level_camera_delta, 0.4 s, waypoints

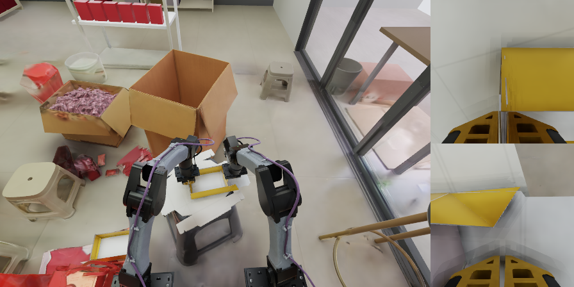R 95 829 485, -4 98 18, 98 0 20, 0. L -107 820 445, 1 100 -6, 97 0 23, 3. Camera 1345, 1 77 63, 100 -2 0

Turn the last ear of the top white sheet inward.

R493489497504499501500 L501500500500499500497
